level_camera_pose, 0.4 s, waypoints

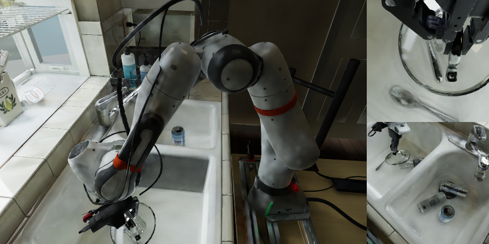R -183 783 463, 29 95 -8, 85 -22 49, 17. Camera 657, 0 60 80, 100 0 0
R454696366529595492585478549017

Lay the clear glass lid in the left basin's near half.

R480695373526594479573495568007
